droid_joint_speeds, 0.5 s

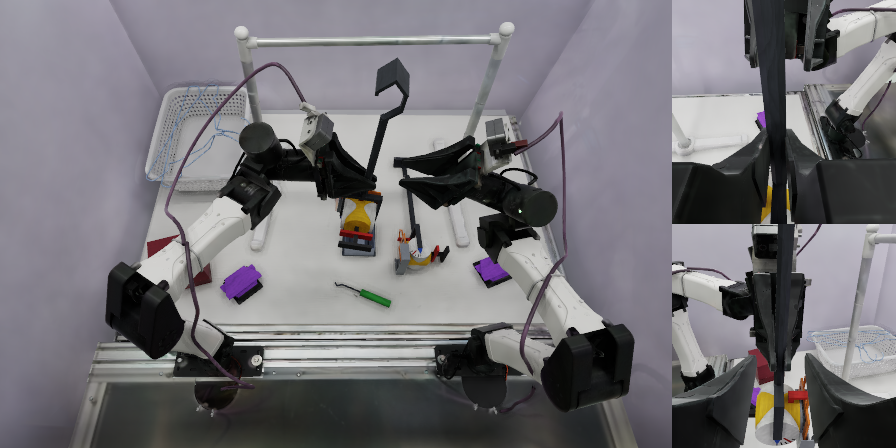R joints 12 63 48 63 -59 43, 229 -91 427, 16 91 38, 98 -17 -1, 41. L joints -33 81 71 24 63 -16, 237 -28 390, -11 -99 10, -99 11 7, 13. Camera -177 35 956, 50 0 -87, 0 -100 0

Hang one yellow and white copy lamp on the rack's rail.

[0.00, 0.00, 0.00, 0.00, 0.00, 0.00, 0.53, 0.00, 0.05, 0.01, 0.21, 0.03, -0.08, 1.00]
